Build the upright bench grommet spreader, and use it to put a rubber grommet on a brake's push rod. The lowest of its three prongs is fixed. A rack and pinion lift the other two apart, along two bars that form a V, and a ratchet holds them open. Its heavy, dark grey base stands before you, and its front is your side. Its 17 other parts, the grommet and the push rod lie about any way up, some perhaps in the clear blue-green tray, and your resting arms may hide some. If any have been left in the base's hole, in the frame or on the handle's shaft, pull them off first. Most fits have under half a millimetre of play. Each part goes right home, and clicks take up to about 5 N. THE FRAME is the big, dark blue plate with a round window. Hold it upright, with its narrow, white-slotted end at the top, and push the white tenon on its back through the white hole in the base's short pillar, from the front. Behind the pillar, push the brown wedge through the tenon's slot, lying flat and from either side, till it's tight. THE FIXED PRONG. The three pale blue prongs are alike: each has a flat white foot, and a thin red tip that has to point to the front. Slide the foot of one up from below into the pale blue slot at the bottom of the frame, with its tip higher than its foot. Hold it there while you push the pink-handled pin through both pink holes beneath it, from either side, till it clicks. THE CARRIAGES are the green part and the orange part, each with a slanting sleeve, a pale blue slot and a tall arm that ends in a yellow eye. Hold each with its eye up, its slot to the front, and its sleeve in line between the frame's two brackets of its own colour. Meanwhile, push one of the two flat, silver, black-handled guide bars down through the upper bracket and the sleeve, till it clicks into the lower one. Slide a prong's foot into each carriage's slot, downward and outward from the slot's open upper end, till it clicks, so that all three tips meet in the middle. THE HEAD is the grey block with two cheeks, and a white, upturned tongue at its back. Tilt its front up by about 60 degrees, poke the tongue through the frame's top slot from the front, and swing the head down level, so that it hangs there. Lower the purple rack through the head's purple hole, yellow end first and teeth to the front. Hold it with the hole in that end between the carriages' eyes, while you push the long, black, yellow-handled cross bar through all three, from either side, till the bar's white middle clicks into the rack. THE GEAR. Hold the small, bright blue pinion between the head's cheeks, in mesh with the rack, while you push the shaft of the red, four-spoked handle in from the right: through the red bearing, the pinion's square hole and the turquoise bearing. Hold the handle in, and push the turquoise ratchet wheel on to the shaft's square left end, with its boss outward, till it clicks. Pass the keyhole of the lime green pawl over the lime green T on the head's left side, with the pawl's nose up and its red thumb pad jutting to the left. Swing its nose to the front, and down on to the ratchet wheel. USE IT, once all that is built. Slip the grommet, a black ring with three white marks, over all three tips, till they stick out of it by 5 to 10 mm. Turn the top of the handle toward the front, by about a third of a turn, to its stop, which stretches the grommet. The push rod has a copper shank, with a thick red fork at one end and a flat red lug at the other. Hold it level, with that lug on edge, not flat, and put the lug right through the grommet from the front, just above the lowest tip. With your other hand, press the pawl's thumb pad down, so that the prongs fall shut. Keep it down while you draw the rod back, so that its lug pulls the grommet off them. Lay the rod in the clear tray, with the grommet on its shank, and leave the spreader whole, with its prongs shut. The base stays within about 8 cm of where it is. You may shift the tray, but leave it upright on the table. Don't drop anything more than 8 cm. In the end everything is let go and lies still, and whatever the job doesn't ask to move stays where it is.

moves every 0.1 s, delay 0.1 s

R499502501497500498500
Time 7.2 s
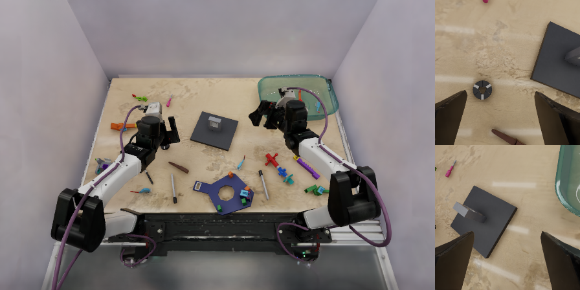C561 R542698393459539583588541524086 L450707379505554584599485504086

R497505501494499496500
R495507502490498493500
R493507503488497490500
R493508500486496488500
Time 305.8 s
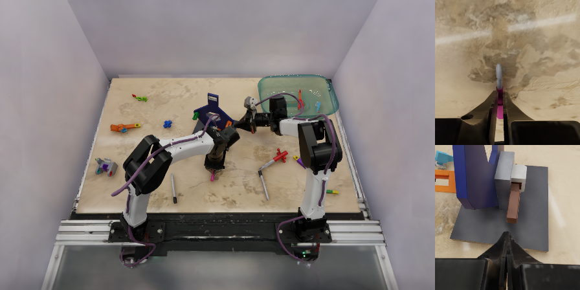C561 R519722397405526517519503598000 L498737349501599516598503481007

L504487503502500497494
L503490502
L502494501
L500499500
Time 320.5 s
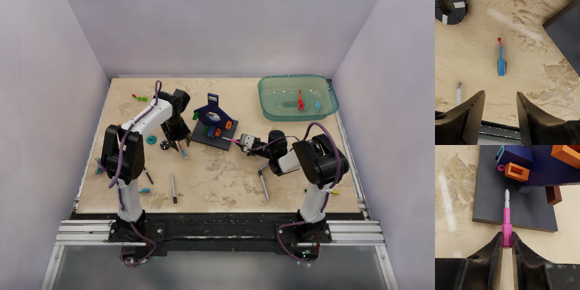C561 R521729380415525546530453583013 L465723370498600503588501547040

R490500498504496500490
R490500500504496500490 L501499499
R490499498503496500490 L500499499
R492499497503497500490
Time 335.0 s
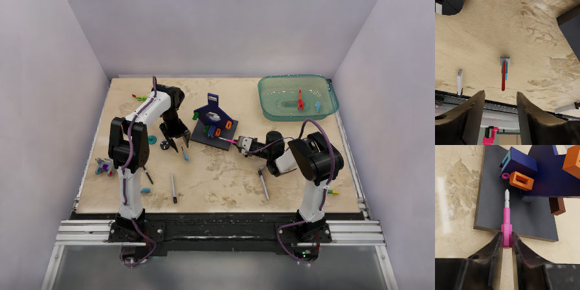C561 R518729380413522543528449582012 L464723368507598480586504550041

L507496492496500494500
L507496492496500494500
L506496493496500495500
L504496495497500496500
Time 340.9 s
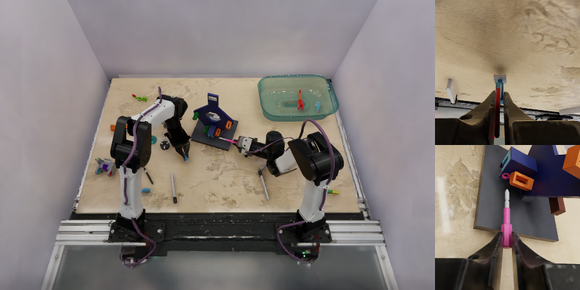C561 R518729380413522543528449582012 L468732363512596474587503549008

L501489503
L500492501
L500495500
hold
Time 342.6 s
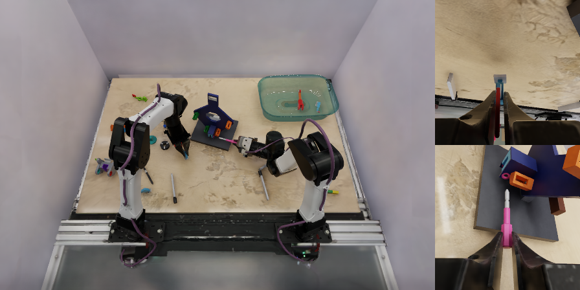C561 R518729380413522543528449582012 L468728364512597477588501548008

L503491508523514503493
L501499509524515504493
L501505511524515505493
L501508515525515505493
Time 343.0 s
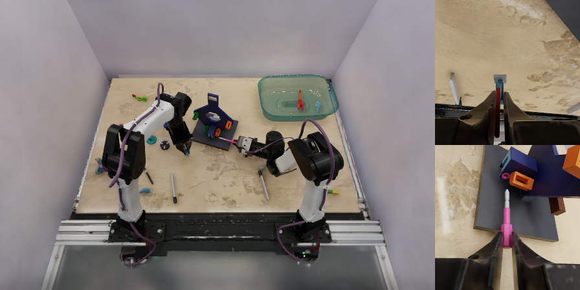C561 R518729380413522543528449582012 L470723364508600495593494537008

L503507518526515504493
L504505520528515504493
L506502523529514503493
L508502524530513503493
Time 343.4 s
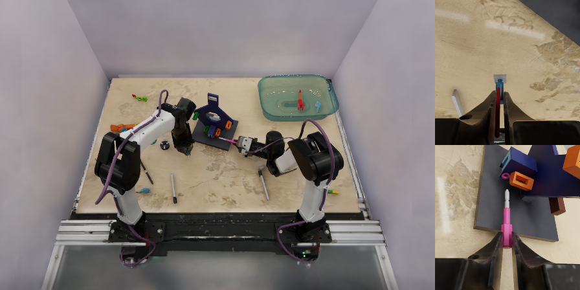C561 R518729380413522543528449582012 L471724365505599516597492522008

L510501525530513503493
L512501526531512503493
L514500526531512502493
L515498526531511502493
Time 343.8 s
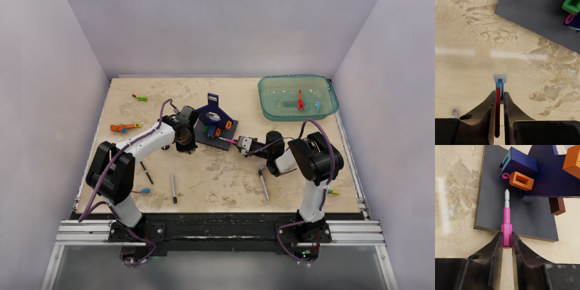C561 R518729380413522543528449582012 L474725367506592538599490507008

L516497526530510501493
L517496527530509500493
L518496525529508500493
L518495523528507499493
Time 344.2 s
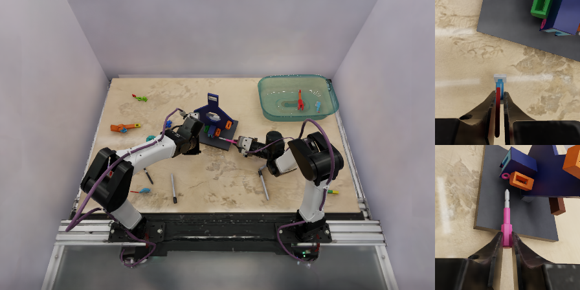C561 R518729380413522543528449582012 L478727369510582556600492494008

L518494521527507499493
L518492519526506498493
L516491518525505497493
L516490516523505497493
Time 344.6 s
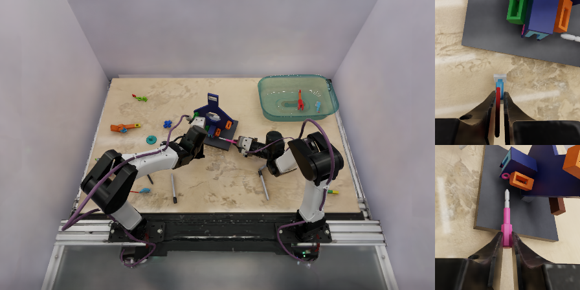C561 R518729380413522543528449582012 L482729371515571569599494485008

L514490514522504497493
L514491512521504497493
L512493510520503497493
L511496508519503497493
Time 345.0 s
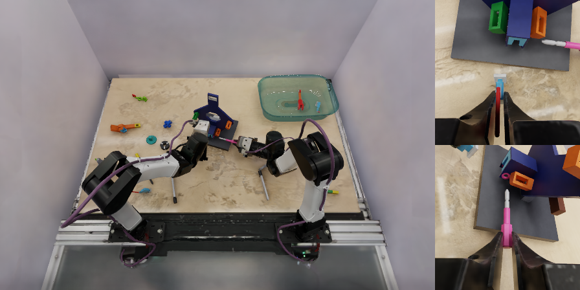C561 R518729380413522543528449582012 L487728372520559578598495478008

L510498506518503498493
L509500504517503498493
L508499503516503498493
L507498503516502497493
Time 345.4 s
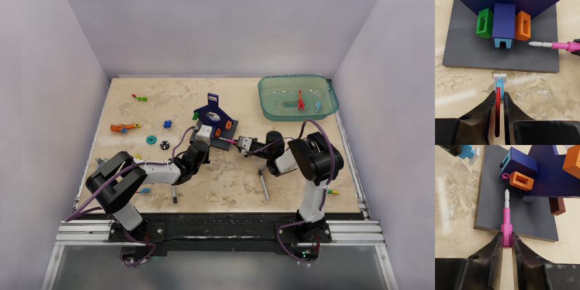C561 R518729380413522543528449582012 L490728371525549584596497473008

L506497503516502497493
L505497501516502497493
L503497503515502497493
L502496506515502497493
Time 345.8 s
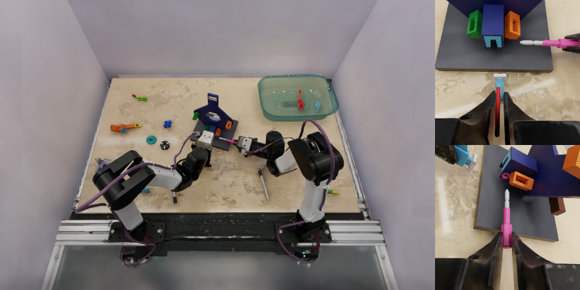C561 R518729380413522543528449582012 L492729370529540587595498470008

L501496513513501497493
L500498517510500497493
L498498518508499498493
L498497515507500498493
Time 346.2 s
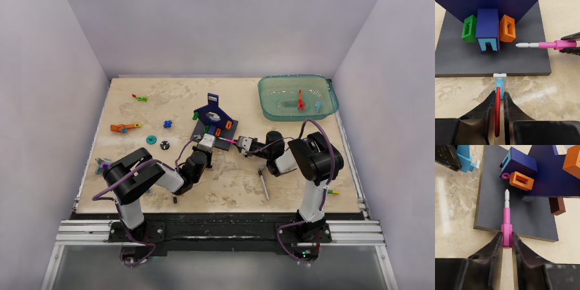C561 R518729380413522543528449582012 L493731372531533589595500467008

L498495515506500497493
L500494515506500497493
L501494515505500497493
L501495514505500497493
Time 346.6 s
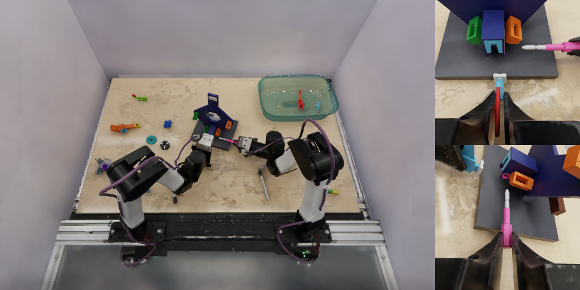C561 R518729380413522543528449582012 L492732374530532590595501468008

L502495514505501497493
L502496514505501497493
L502496514504501498493
L502495515505501497493
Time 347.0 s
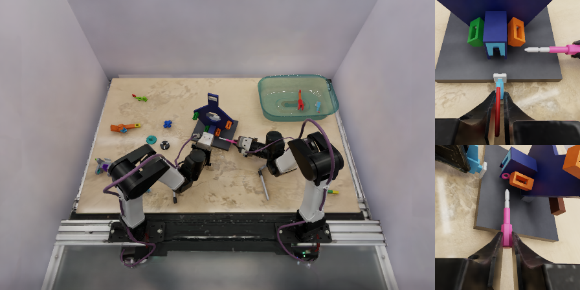C561 R518729380413522543528449582012 L492732375530532590595501468008

L502493514505500497493
L502493514505500497493
L502491514505500497493
L502490514505500496493
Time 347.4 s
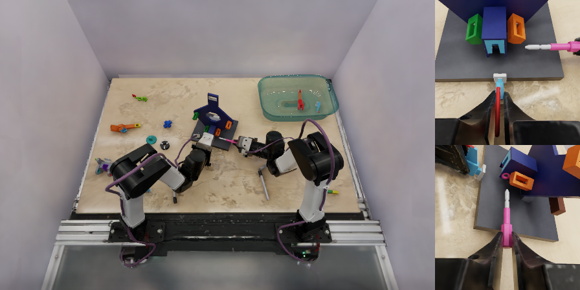C561 R518729380413522543528449582012 L492734375530533589595501468008

L502490514505500496493
L503490514505500496493
L502490514506499496493
L502490514506499496493
L502489514506499496493
L503486514506499496493
L503485514506499495493
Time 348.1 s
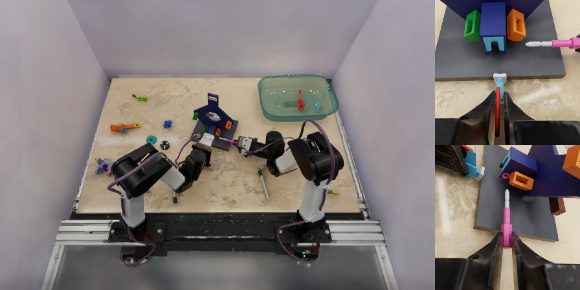C561 R518729380413522543528449582012 L491735375530534589594502467008

L503485514506499495493
L503485514506499495493
L502489510504499496493
L501496504501500499493
L500500500500500500493
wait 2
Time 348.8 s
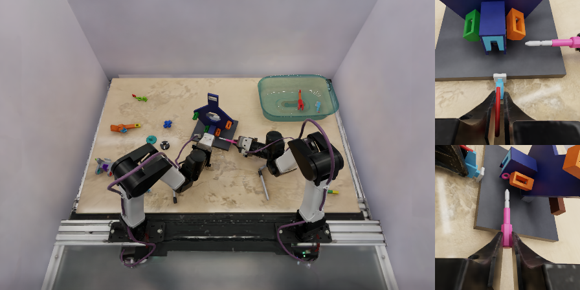C561 R518729380413522543528449582012 L491735375530534589594502467008

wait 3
L499497501501500499493
L499496501502499498493
L498494500503499498493
L498492500504499497493
L497490500505499496493
L497489500506499496493
L497488501507499495493
L497488503507499496493
L498489505506499496493
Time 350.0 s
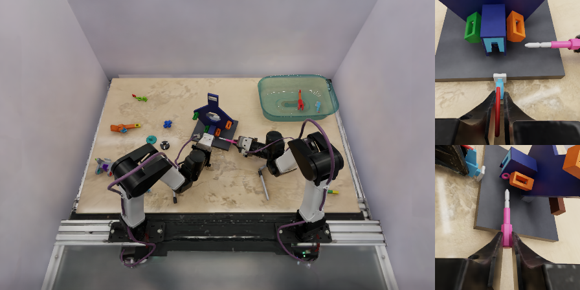C561 R518729380413522543528449582012 L491734375531533589594502467008

L499491508505499497493
L500491510505499497493
L501490513505499497493
L501490515505499496493
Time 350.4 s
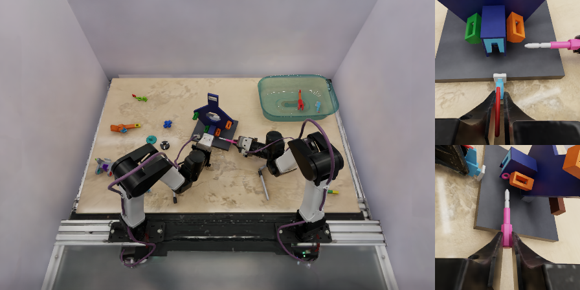C561 R518729380413522543528449582012 L491734375531532589594502467008

L502490517505499496493
L503488517505498496493
L503486517506498496493
L503485517506498495493
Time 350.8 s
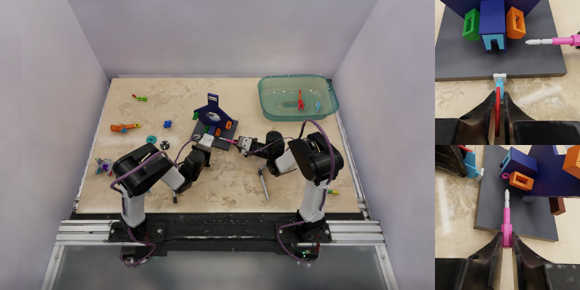C561 R518729380413522543528449582012 L491735375531533589594503466008

L503484517506498495493
L503485517506498495493
L503485517506498495493
L503484517506498495493
L503484517506498495493
L503485517506498495493
L503485517506498495493
L503484517506498495493
L503485517506498495493
L503484517506498495493
L503484517506498495493
L503484517506498495493
L503485517506498495493
L503485517506498495493
L500500500500500500493
hold
hold
hold
hold
L500500500
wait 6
L499500498
L499499497
L499499495
L498499493
L498495493501500499493
L498492493
L497489494503499498493
L496485495504498497493
L496483495505498496493
L496481495505498496493
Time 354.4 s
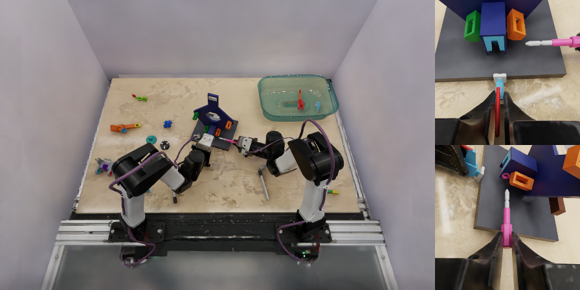C561 R518729380413522543528449582012 L491734375531533589594502466008

L496484495505498496493
L497487495504499497493
L498489494503499497493
L498490494503499498493
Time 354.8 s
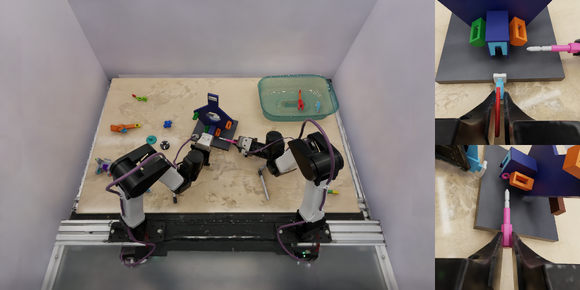C561 R518729380413522543528449582012 L491732375531531590594502467008

L498490494503499498493
L498490494503499498493
L499492495
L500498495
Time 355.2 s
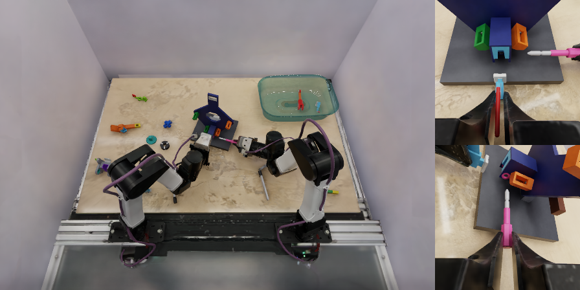C561 R518729380413522543528449582012 L490730375530527591595501468008

L499504496
L499506497
L499505498
L500503499
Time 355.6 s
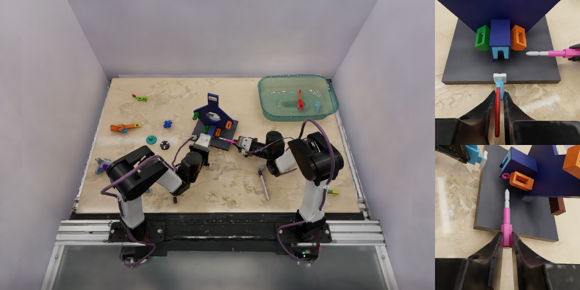C561 R518729380413522543528449582012 L490729374530526592595500468008

L500503499
L500503499
L500503499
L500503499
L500503499
L500503499
L500503499
L500503500
L500503500
L501503502
L501504504
L502504506
L502504509
L502504511
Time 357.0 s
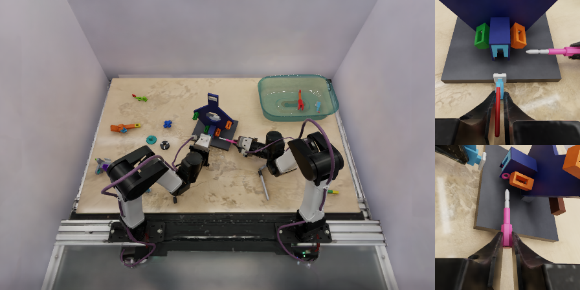C561 R518729380413522543528449582012 L490730374530527591595501468008

L503501514
L505498515
L505497517
L505498516
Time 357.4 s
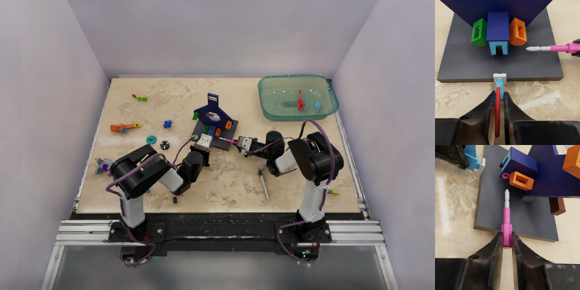C561 R518729380413522543528449582012 L491732375531529591595501468008

L505498516
L504498514
L503497512
L502497510
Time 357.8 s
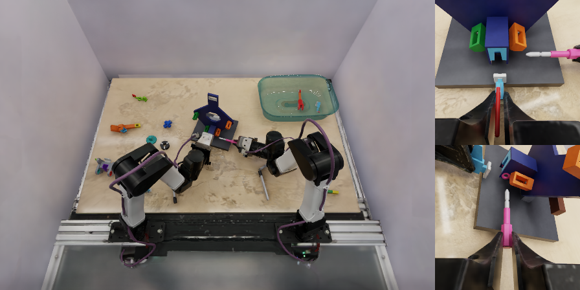C561 R518729380413522543528449582012 L492732377531528591595501468008

L502497509
L501497509
L501498508
L500499505
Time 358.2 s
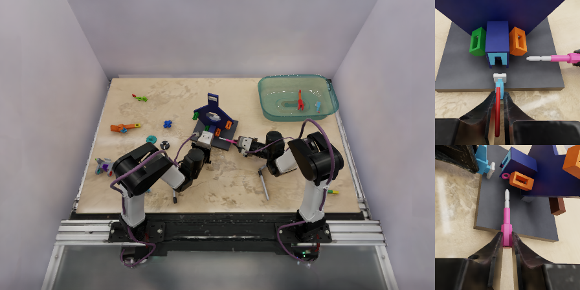C561 R518729380413522543528449582012 L492731378531528591595500468008

L501499502
hold
hold
hold
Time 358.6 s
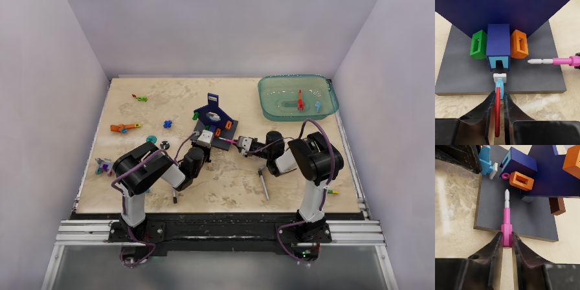C561 R518729380413522543528449582012 L492731379531527591595500467008

hold
L500499501
L501500502
L501500502
L501500503
L500502503
L500502503
L500503503
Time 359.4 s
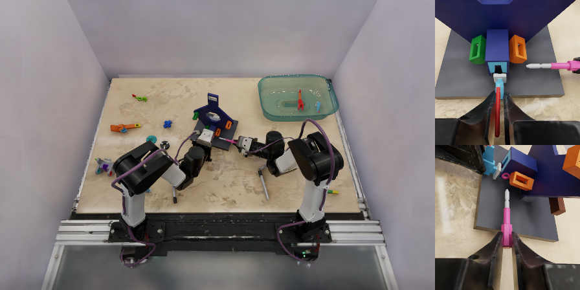C561 R518729380413522543528449582012 L493731380531527591595500467008

L500503502
L500503503
L500503503
L500503502
